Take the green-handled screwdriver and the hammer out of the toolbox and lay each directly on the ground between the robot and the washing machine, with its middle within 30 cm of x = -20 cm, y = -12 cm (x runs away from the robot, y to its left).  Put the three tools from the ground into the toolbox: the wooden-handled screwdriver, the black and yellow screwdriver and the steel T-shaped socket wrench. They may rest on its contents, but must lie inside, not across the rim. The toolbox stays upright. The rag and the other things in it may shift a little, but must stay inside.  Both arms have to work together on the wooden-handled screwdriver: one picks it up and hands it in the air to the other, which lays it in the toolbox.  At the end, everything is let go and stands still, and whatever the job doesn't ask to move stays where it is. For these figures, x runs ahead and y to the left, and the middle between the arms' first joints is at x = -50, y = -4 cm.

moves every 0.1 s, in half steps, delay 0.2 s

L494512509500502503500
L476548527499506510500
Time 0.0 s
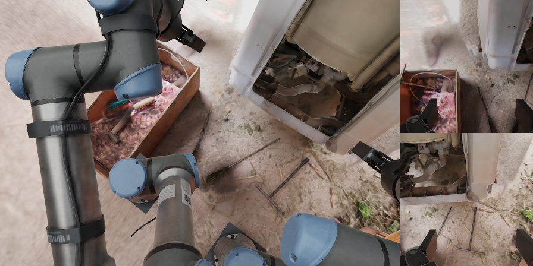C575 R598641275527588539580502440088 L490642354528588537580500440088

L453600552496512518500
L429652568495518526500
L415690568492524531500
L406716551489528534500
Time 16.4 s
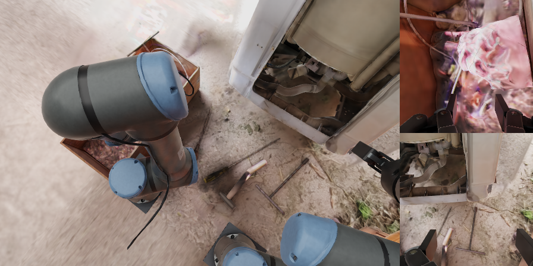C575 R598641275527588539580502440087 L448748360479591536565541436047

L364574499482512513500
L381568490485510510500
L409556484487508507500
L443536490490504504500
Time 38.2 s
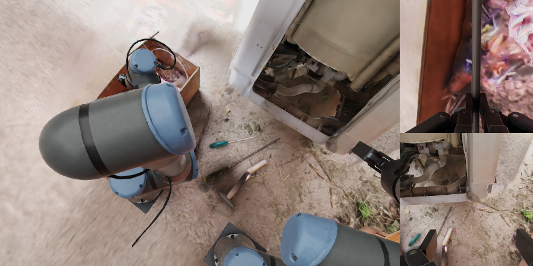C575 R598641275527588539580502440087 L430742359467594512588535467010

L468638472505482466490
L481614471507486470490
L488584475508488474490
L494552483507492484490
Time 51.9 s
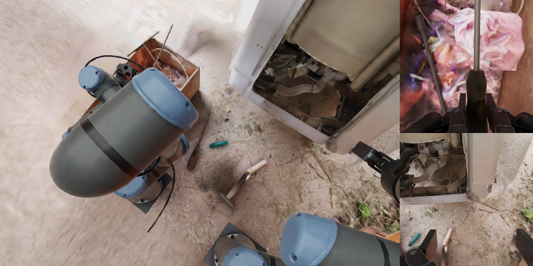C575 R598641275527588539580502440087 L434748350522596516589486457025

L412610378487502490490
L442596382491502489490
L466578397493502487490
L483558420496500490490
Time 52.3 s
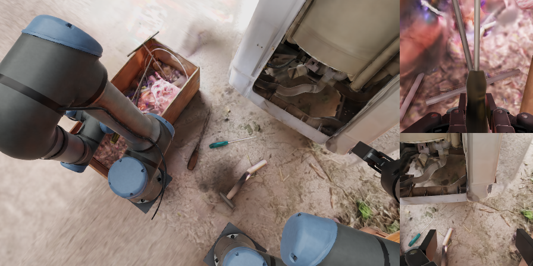C575 R598641275527588539580502440087 L414769329526596507589479458025

L492534451498500493490
L500514477
L500504494
hold
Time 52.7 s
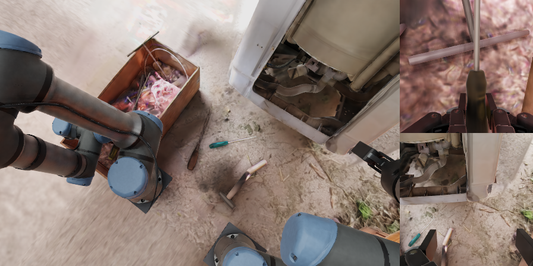C575 R598641275527588539580502440087 L410779316531595505587473459025

hold
hold
hold
L500508500
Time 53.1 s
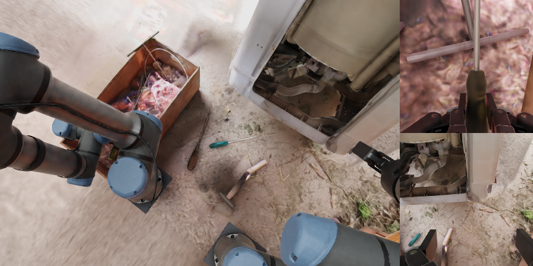C575 R598641275527588539580502440087 L410779316532595505587473458025

L500516500
L500522500
L499522499
L499514499
L500510500
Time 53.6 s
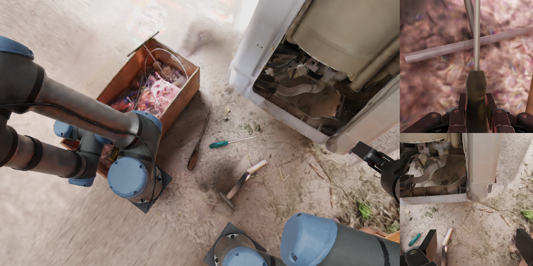C575 R598641275527588539580502440087 L410782316532595505587473458025

L500508500
L500506500499500499518
L500502500499500499518
L500500500500500500518
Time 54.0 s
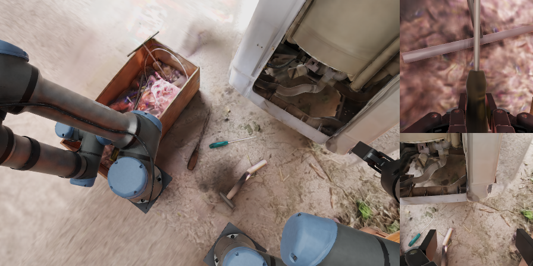C575 R598641275527588539580502440087 L410784316532595505587473458025

L500500500500500500510
L499494501
L496488501
L492480500501500501509
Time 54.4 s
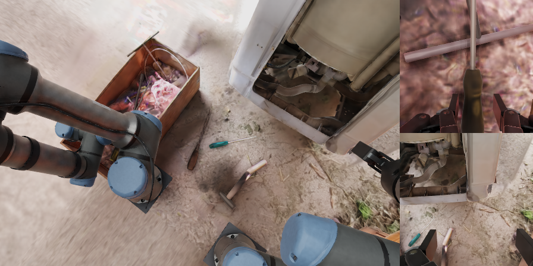C575 R598641275527588539580502440087 L410784316532595504587472459043

L490478499501500501509
L490476499501500501514
L493476499500500500505
L492478500500500500509
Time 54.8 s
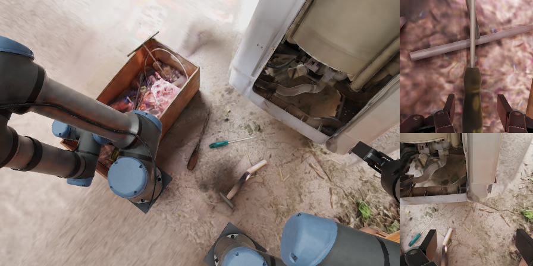C575 R598641275527588539580502440087 L409781316532595505587473458052

L493480499
L493488499
L496494499
hold
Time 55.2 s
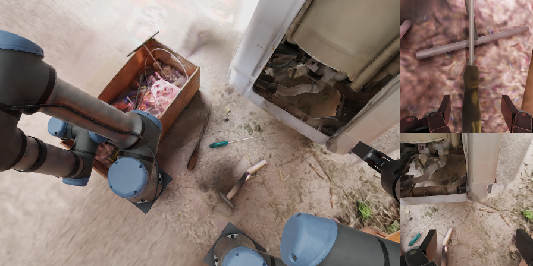C575 R598641275527588539580502440087 L408777315532594505587472459061

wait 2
R497504509
R493518533500498503500
R485540570499496504500
R473568605497494509500
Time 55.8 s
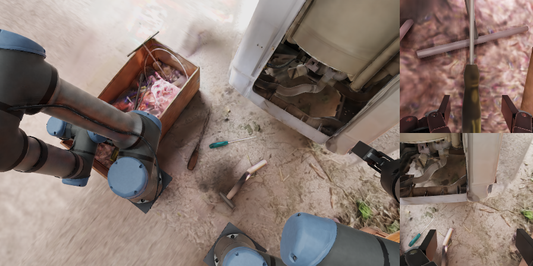C575 R598641276527588539580502440087 L408777315532595505587472458061

R457592634496492510500
R436616652496492513500
R410640664495490514500
R385664664493490516500
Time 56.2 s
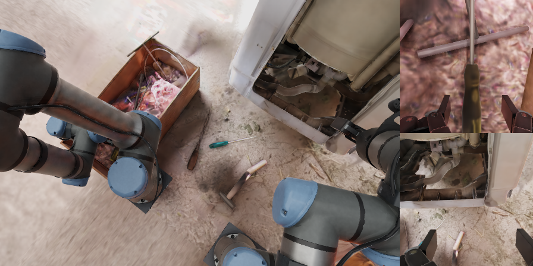C575 R592654295521590539582505443087 L408777315532595505587473458061

R359688653490488516500
R335706633489488514500
R316720603487488513500
R304728569487488513500
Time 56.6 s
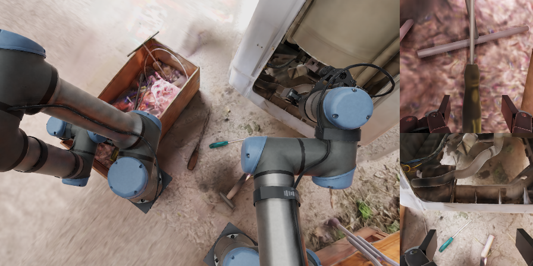C575 R571685325510593535585511449087 L408777315532595505587473458061

R298732533485488513500
R302730494483488512500
R313722458483488509500
R332708426483490506500
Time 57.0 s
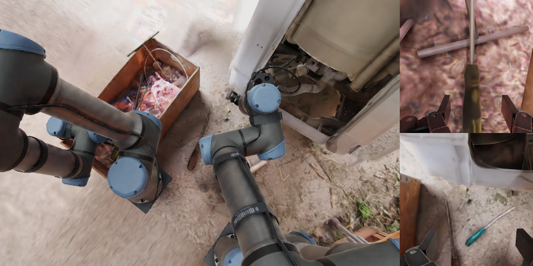C575 R535726336499596528588514454087 L408777315532595505587473458061

R354690403483490503500
R380670389484492502500
R403648381486492500500
R428626382487492499500
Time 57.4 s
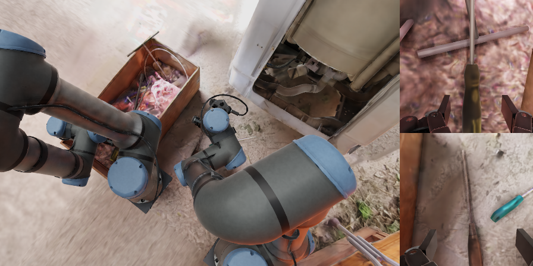C575 R505764323494598517590512459087 L408777315532595505587473458061

R447604390487492499500
R465582402490494499500
R476562418493496499500
R488544438494498497500
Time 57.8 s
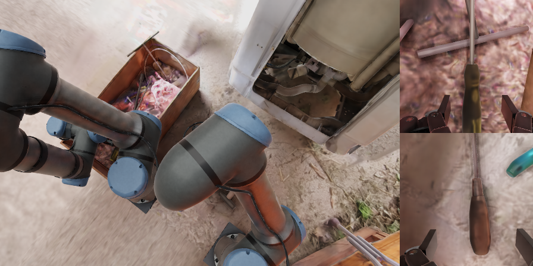C575 R492786302494599509592509463087 L408777315532595505587473458061

R494526463
R498512484
R499504496
R501502499
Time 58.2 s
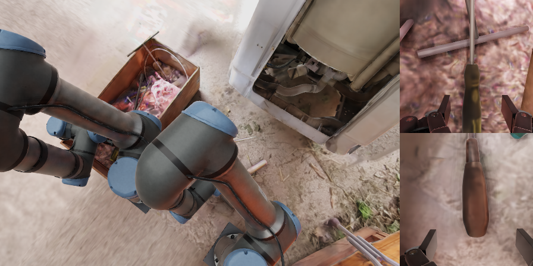C575 R489793292495600506593507464087 L408777315532595505587473458061

hold
hold
R501508499500496500489 L499496501
R501516501499494501489 L497490503
R503522503499494501479 L494480506
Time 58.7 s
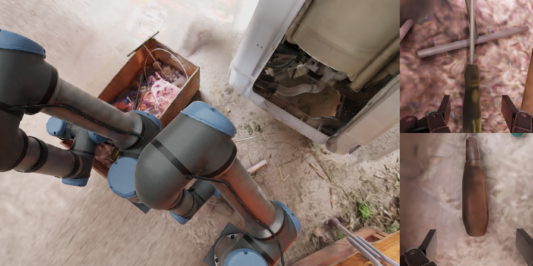C575 R489794292495600506593507464087 L407776315532595505587473458061

R503524506500496500489 L493474507
R503524503500496500485 L490472507
R501524504500496500494 L492472509
R500522503500498500493 L492472509
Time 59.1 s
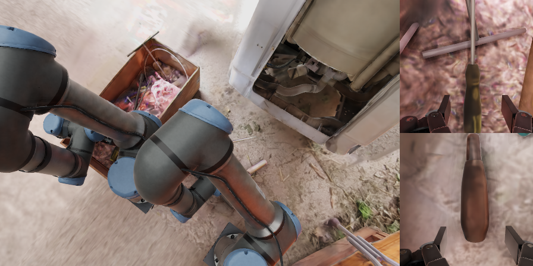C575 R490798292495600505594507467067 L406773316532595505587473458061

R500522503 L492470509
R500520503 L493472507
R499518501 L492472509
R499516501 L492472509
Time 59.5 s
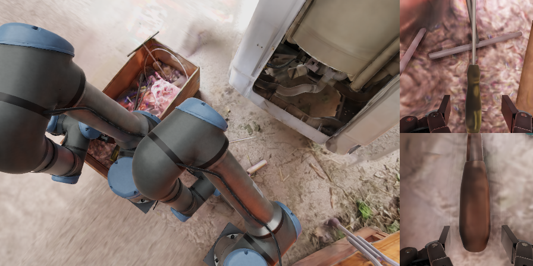C575 R490802293495600505595507468060 L404768317532595505587473458061

R500514503 L490470507
R500508503500500500460 L493472507
R500502500500500500460 L493474507
R500498500500500500460 L496482507
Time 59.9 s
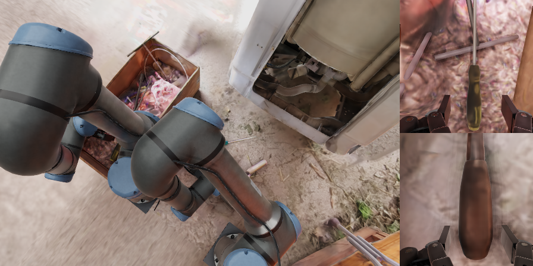C575 R490804293495600505595507468060 L403762319532595505587473458061

R500498500500500500460 L494484506
R500498500500500500461 L496484504
R499498501501500501461 L494482506
R499498501501500501461 L499488504
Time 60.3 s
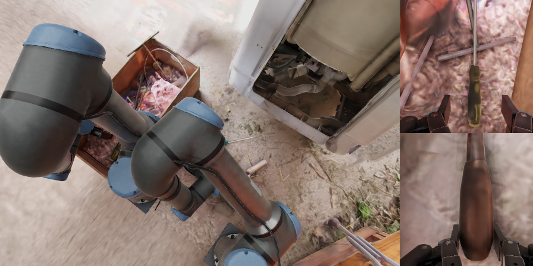C575 R490805293495600505595507468039 L402759320532595505587473458061

R499490501 L497484506
R501486499 L494478506
R500476500 L492472509
R500474500 L492472509
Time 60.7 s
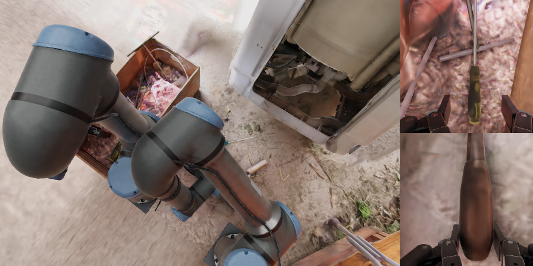C575 R490804293494600506595507468039 L401756320532595505587473458061

R500474500 L493476507
R500476500 L494480506
R499486501 L497490503
R499494501 L500494503
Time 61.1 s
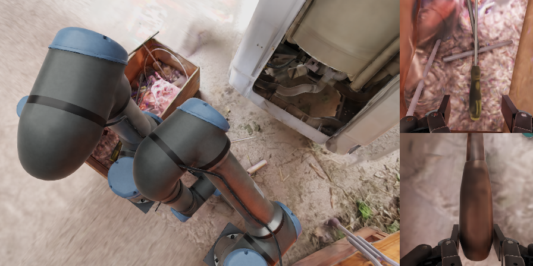C575 R490799293494600506595507468039 L399751321532595505587473458061

hold
hold
hold
hold
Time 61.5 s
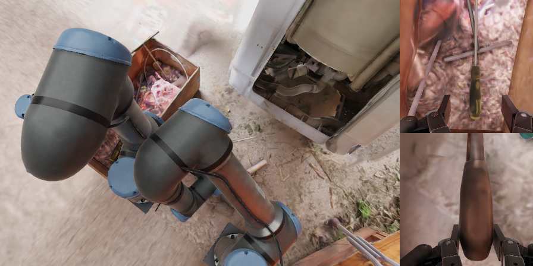C575 R490798293494600506595507468039 L399750322532595505587473458061

R499496501499500501490
R499486507494498509490
R496470516493494518490
R493450527492492528490
R493430538493488538490
R499406552498486545490
R509384562505484552490
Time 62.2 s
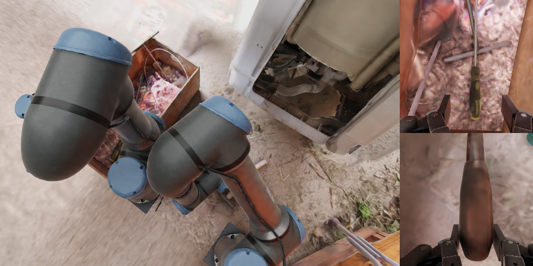C575 R489792296481598501594518471039 L399750322532595505587473458061

R519362569514486555490
R535344573522486558490
R549332573532486556490
R563326567540488550490
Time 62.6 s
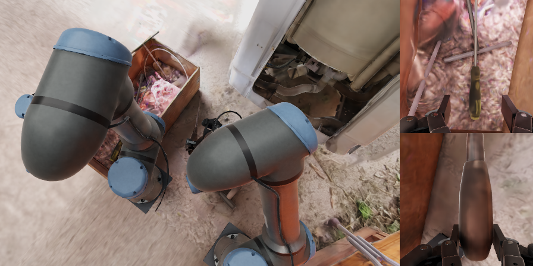C575 R491770307450587501585549481039 L399750322532595505587473458061

R570330557543490545490
R573340546543494536490
R568362533539496529490
R555392520533498521490
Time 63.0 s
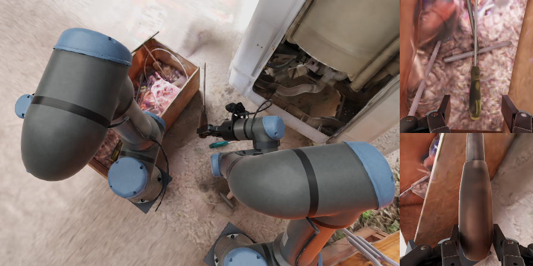C575 R502740319426565515566575503039 L399750322532595505587473458061

R535434509521498512490
R516470504509500506490
R504492501
hold
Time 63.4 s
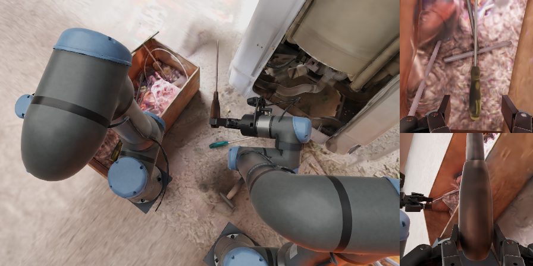C575 R511722322418552524556581518039 L399750322532595505587473458061

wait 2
L501500504501504501500
L512494517503516503500
L525486535507532504500
L543474553513550504500
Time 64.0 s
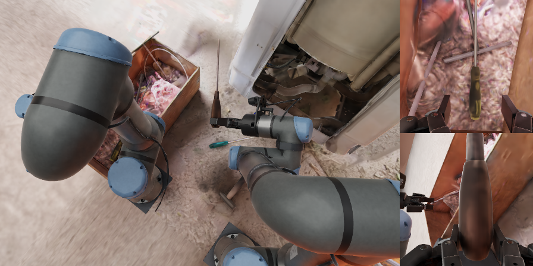C575 R512722323418551525556581518039 L399750322532595505586473457061

L559466566518566507500
L579458577524580507500
L597454581526590508500
L617448580528600505500
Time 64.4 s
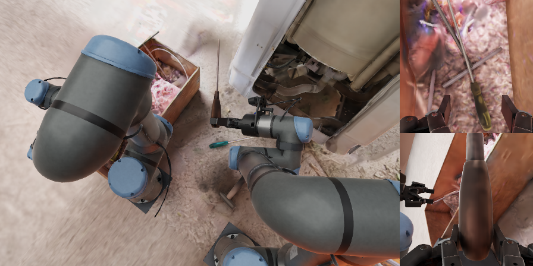C575 R512722323418551525556581518039 L408745332530595502568480429061

L638444573530606507500
L657438563533612504500
L670436546533616504500
L677434527533618501500
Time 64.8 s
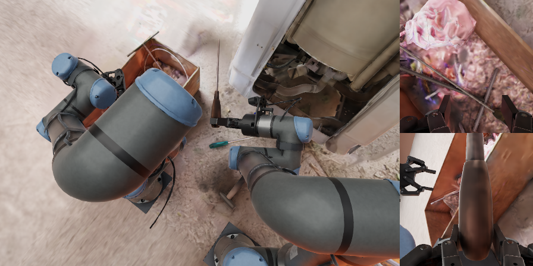C575 R512722323418551525556581518039 L430736346528596501511498401061

L681436506531616500500
L677436487531612497500
L669438469531606497500
L655442455530598495500
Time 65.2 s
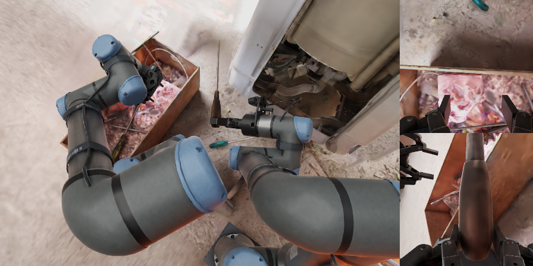C575 R512722323418551525556581518039 L463724350528596500441518421061

L639448446525588494500
L617456443521576495500
L593462448518564495500
L566472455514548497500
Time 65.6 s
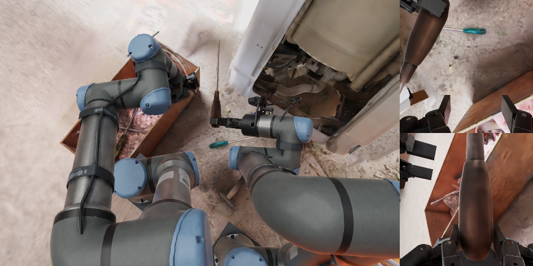C575 R512722323418551525556581518039 L491714342531595499408530473061

L539482471508528497500
L517492488504512499500
L504498499
hold
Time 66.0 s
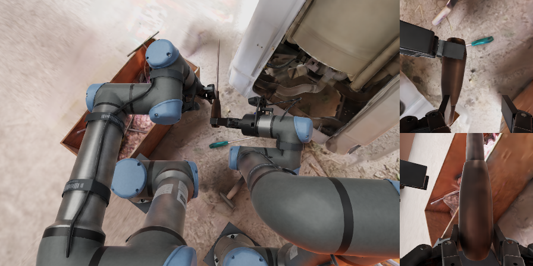C575 R512722323418551525556581518039 L502709335533594497406533502061

hold
hold
L517500497499510496500
L549502487498528490500
L563504484498536487500
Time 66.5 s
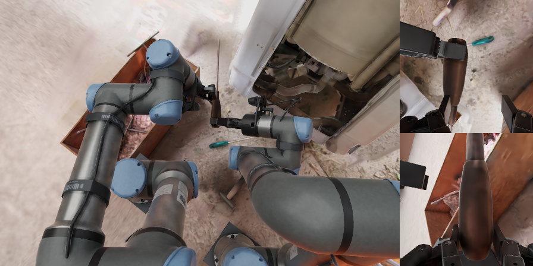C575 R512722323418551525556581518039 L503709335533594497406533503061

L541502489500524492500
L513500498500508497500
hold
hold
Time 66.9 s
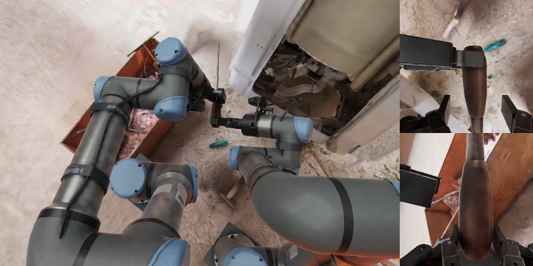C575 R512722323418551525556581518039 L511710333538592491410539518061

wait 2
L501508499499498501500
L504516499497496500500
L507526496
L510530496499496499500
L511532494499496499500
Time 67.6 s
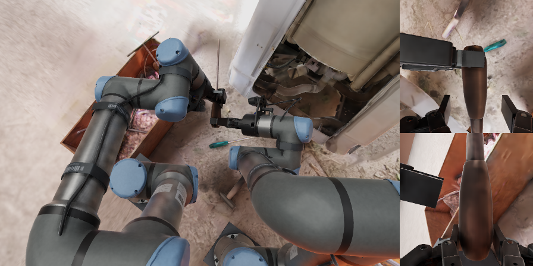C575 R512722323418551525556581518039 L511711333537592491409539517061

L511530494
L510528496
L510526496499498499500
L508522497
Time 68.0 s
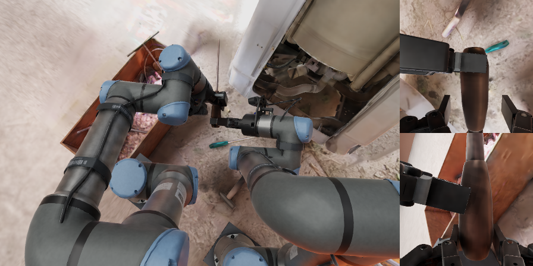C575 R512722323418551525556581518039 L513716332538592491409539515061

L508516497
L504508499500500500460
L501504499500500500460
L500502497500500500460
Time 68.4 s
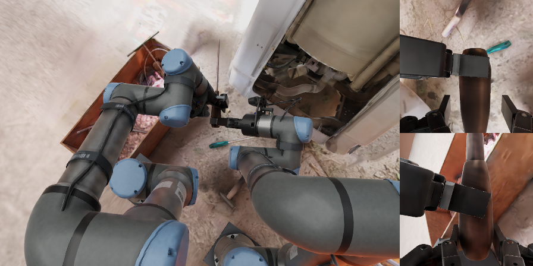C575 R512722323418551525556581518039 L515720332539592491409540514060

L500502497500500500460
L499502499499500501466
L499502499499500501466
L499502499499500501466
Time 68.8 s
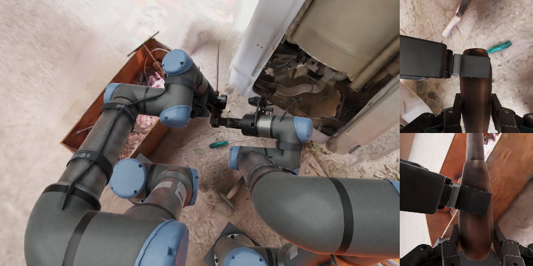C575 R512722323418551525556581518039 L515720332539592491409540514035

hold
hold
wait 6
R500500500501500499524
R500498500501500499524
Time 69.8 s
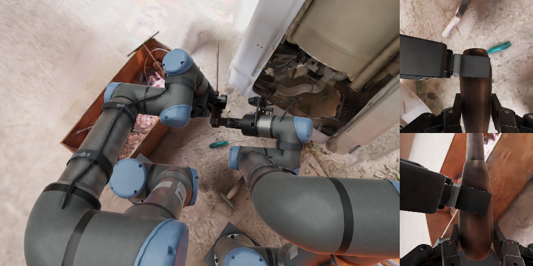C575 R512722323418551525556581518039 L515720331539592490409540513035

R500498500500500500524
R499500499500500500519
R506498497500500500506
R513496496
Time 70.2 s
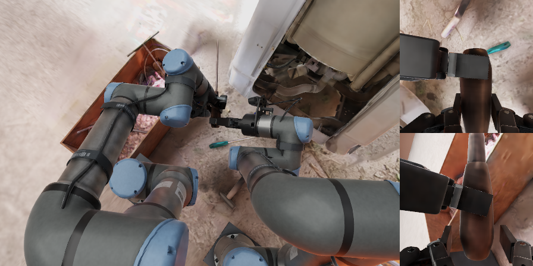C575 R512721323418551525556581518060 L515720331538592490409539513035

R518490495
R517488494
R515488496
R517488494 L499494501
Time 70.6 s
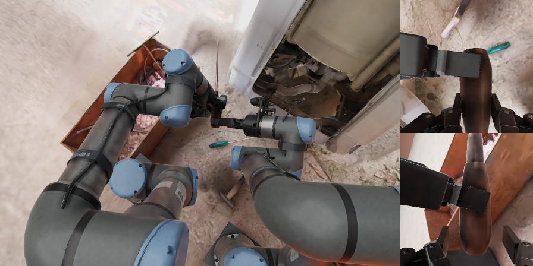C575 R514720322418552525556581518063 L515720331538592490409539513035

R520484494 L496488501
R523482494 L494478503
R523480494 L493476504
R518482495 L493476504
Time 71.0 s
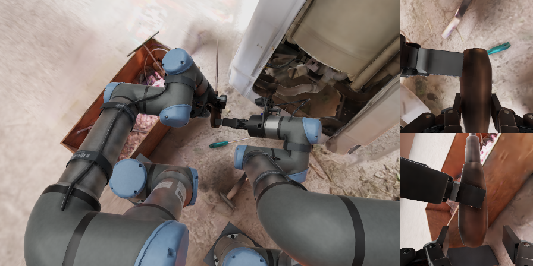C575 R517718321418552525556581518063 L514719331538592490409539513035

R515482496 L493480504
R508490497 L494486503
R504494499 L497494503
hold
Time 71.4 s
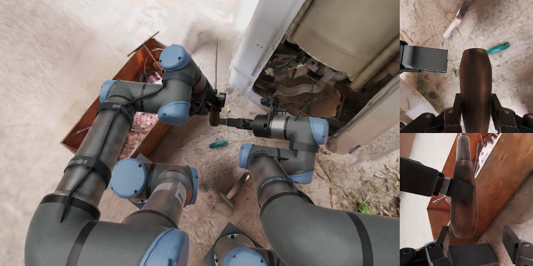C575 R520715320418552525556581518063 L513716331538592490409540513035

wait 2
L492502506500496500490
L472512520494482503490
L440528536487460507490
L406542551480438512490
